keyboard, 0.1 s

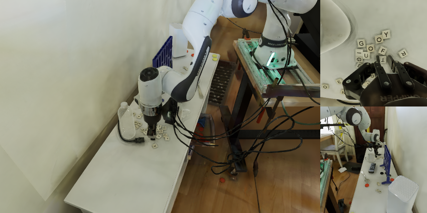R -41 812 658, 0 100 0, -14 0 -99, 28. Camera 825, -1 69 72, 100 1 0

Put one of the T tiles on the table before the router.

> x28
